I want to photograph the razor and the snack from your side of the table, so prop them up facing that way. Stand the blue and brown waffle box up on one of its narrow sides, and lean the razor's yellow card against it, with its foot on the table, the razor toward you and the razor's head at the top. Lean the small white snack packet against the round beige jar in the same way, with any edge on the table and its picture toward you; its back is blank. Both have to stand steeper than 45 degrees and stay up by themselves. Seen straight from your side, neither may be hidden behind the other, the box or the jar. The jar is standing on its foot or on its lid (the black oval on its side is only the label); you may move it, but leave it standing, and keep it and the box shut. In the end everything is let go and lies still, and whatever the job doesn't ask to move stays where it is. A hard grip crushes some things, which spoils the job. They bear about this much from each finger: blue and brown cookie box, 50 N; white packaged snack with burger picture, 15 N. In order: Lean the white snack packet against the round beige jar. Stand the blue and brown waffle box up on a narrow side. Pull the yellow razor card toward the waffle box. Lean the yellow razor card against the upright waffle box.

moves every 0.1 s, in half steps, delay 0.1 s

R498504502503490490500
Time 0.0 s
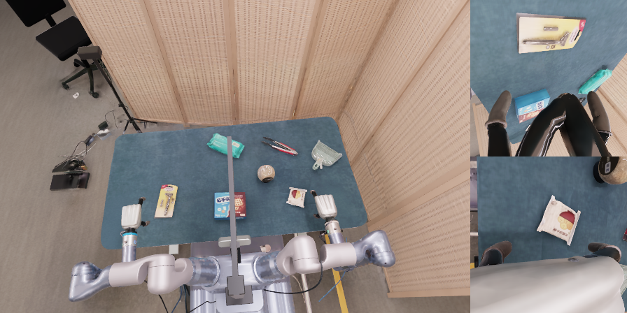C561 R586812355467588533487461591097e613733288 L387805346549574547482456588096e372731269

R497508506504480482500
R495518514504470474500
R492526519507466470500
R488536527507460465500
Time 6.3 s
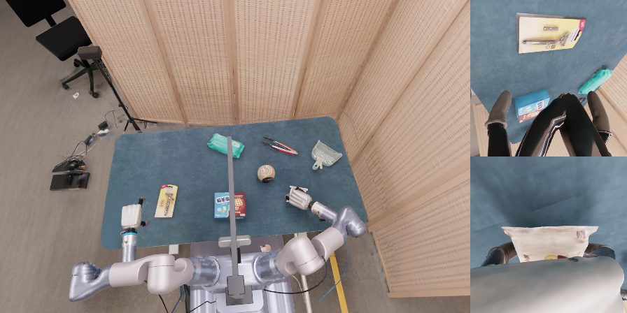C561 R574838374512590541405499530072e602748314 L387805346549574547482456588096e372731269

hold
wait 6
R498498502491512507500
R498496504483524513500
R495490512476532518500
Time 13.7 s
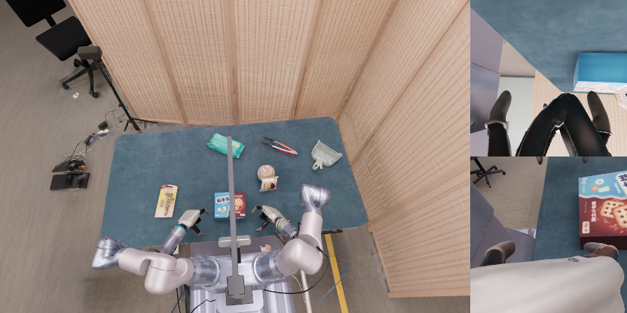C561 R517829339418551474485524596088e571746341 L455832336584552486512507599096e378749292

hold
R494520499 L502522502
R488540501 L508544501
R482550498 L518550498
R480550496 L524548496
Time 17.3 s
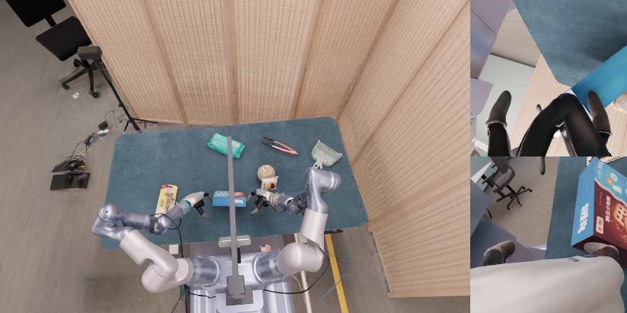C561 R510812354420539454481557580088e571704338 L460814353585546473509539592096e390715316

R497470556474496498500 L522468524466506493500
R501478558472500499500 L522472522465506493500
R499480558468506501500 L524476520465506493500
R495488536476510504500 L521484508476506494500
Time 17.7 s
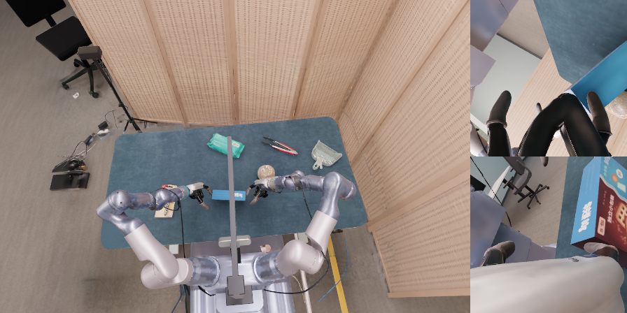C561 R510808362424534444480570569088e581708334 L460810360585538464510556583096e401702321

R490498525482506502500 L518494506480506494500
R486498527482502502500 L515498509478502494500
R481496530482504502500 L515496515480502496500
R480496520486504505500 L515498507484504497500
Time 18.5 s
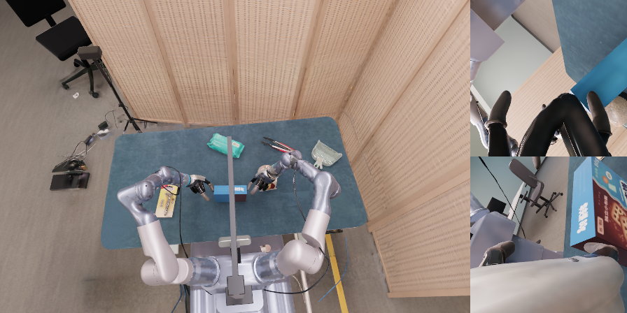C561 R511808372424523440484584552088e575723341 L461809368585527456513572568096e417704330

R477494512490502505500 L518496504488502497500
R477494506491502505500 L518496500490502495500
R480494502495502506500 L518496496494502495500
R480494500499502506500 L519494494496500496500
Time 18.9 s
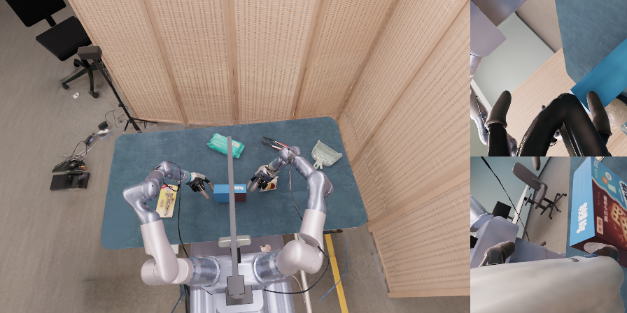C561 R510809374424521439485586548088e571725343 L460810369585526454513575565096e419707332

R480494500499502506500 L519494494
R480494500499502506500 L519496494
R480494500499502506500 L519496494499500494500
R480494500499502506500 L519494494499500494500
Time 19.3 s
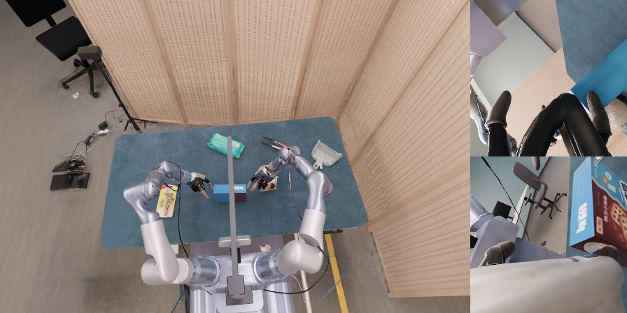C561 R510809373424521439485586548089e571725343 L460810369585526454513575565096e420707332

R480494500499502506500 L519494494496500496500
R482494500499502506500 L519494494
R482494500499502506500 L519494494
R480494500499502506500 L519494494
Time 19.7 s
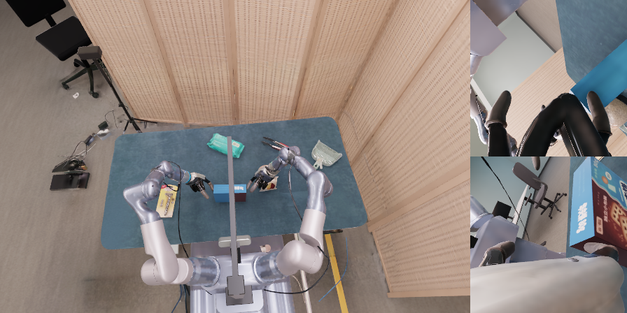C561 R510809373424521439485586548089e571725343 L460810369585526454513575565096e419707332

R480494500499502506500 L519494494
R482494500499502506500 L519494494
R488492501499502506500 L501492492
R494490501499502506500 L483488490
R502490502499502506500 L457496490508494497500
R512492503 L434506494518486500500
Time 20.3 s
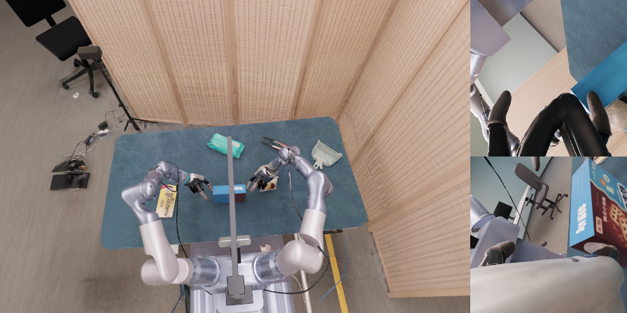C561 R509807373423519438482586548089e572725343 L458808367585524453515574566096e414706329

R526496502 L410528492526478504500
R530496501498500502500 L400542491530476507500
R533498495 L397552487529472511500
R531500489496500502500 L397556489531468515500
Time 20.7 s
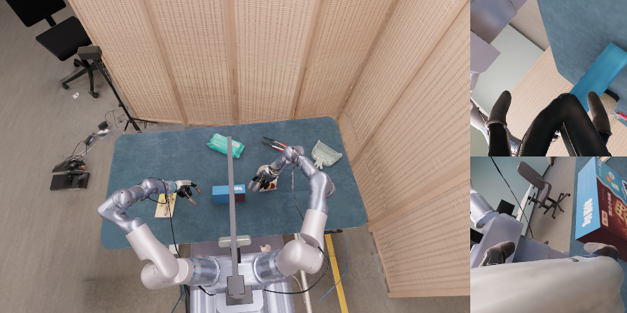C561 R514807373424518438481586548089e574725342 L440816364589535471502560580096e395709317

R536502479 L397558487530464521485
R536502477496500500500 L395558485530462527485
R543504474 L403554485525458536479
R543504472 L411550486518454542487
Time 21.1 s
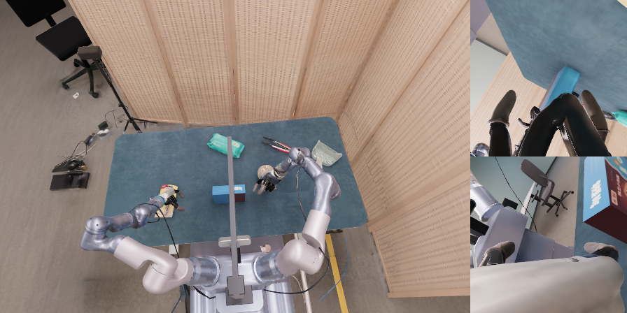C561 R521807368425517436480587546089e579724339 L420828360584555502471541587075e380723304

R545506470 L426538491510454545481
R545504472 L436532492504454549488
R545504472500506500500 L454524494494454548484
R543506472500506500500 L464518495488454545490
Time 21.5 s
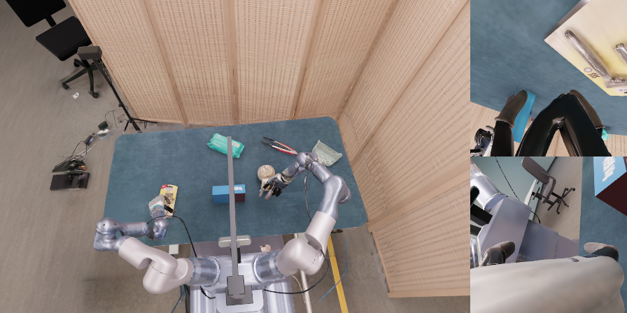C561 R529808362425517436481587546089e586722335 L407835359557578527435523572048e385738310

R541506474 L474510500484454543492
R538504475500506500500 L482510498480454540500
R534504479500506500500 L492510499477456532500
R532504481 L498510500478460526500
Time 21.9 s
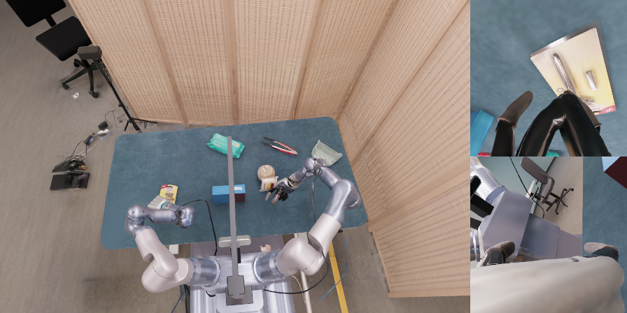C561 R535809357424518437482587546089e591720331 L403837359527592529413510549039e402749323

R527504486502504502500 L502512500480464520500
R523502488 L506516499481468514500
R521502488 L506522499485478509500
R519502490500504500500 L506530501490486503500
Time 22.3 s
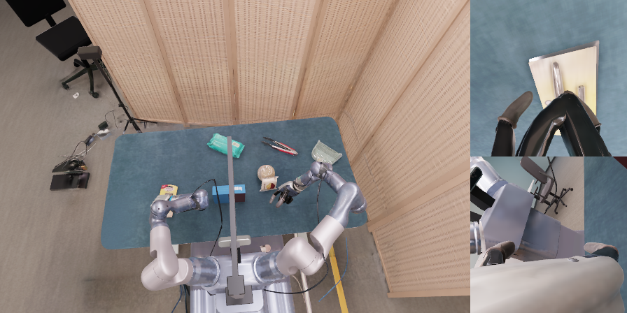C561 R540809354424518438481586547089e595719327 L402840360507598518403502525039e421755329

R512500495 L504520498494492501500
R506500499 L502506498
L502500498
hold
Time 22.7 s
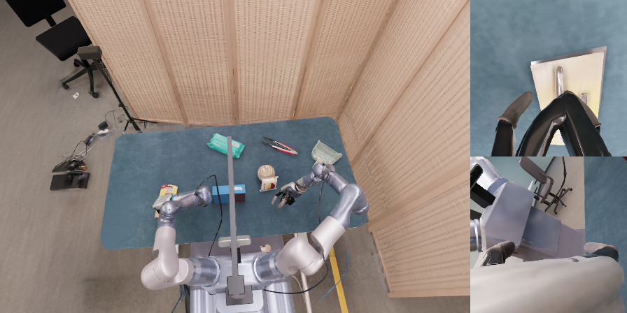C561 R542809353423518438482586548089e596718326 L403843360506599516402502522039e427758329

hold
hold
hold
hold
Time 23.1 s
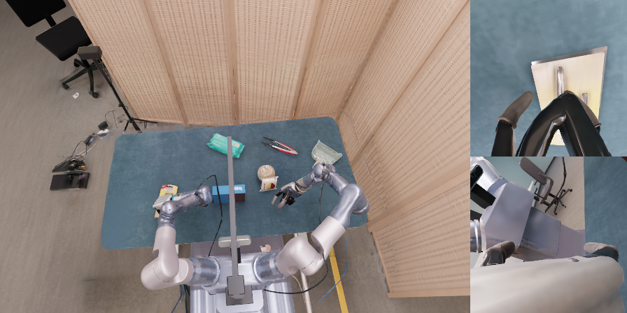C561 R542809353423518439482586548089e596718325 L403843360506599516402502522039e427758329

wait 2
L494504501
L490508503502500502500
L490512505
L490512505
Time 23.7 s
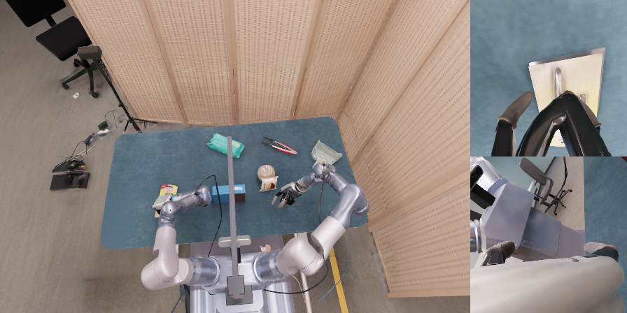C561 R542809353423518439482586548089e596718325 L402844360505599516402502521039e428758329

L487510507502500502500
L490506505
L496508502
L498512502
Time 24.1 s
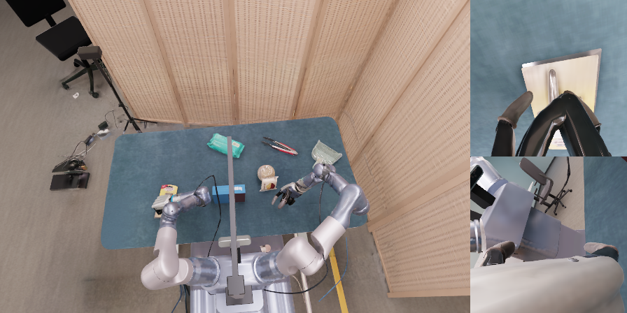C561 R542809353423518439482586548089e596718325 L401845361504598517402501521039e429760328

L498512502
L500510502
L500508504
L500500500
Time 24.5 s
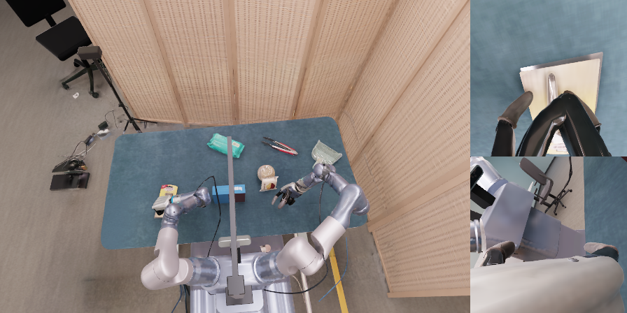C561 R542809353423518439482586548089e596718325 L400847360504599517402500520039e430761328

L500500500500500500500
hold
hold
L502502502500500500485
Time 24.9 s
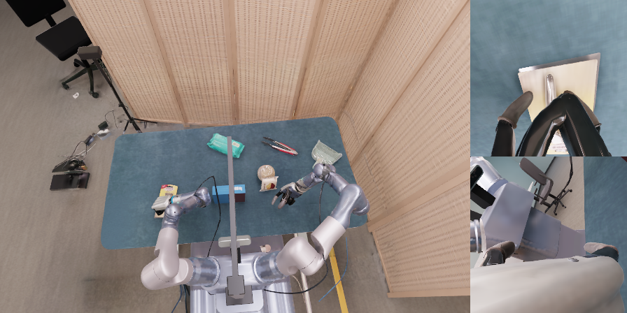C561 R542809353423518439482586548089e596718325 L400847360503599517402500520038e431761327

L502504502500500500485
L502504502500500500487
L500506500500500500494
L500504500500500500486
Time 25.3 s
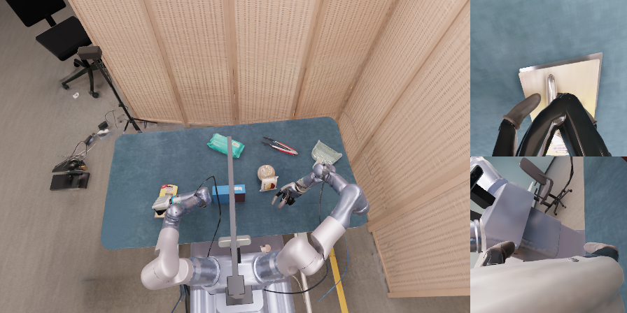C561 R542809353423518439482586548089e596718325 L400848360503599517402500520014e432762327

L500504500500500500489
hold
L500500500
L500488500
